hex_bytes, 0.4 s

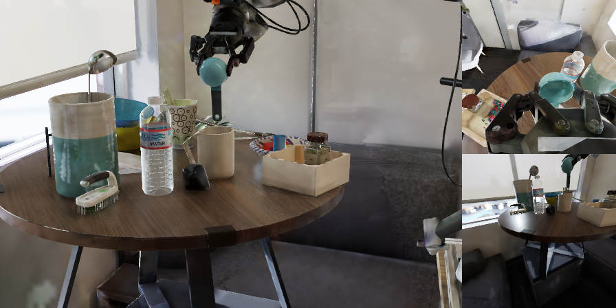R -38 229 1460, -20 57 -79, -97 0 24, 61. Camera 461, 0 27 96, 100 1 0

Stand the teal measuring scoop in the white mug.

5F980C970800800800C4B
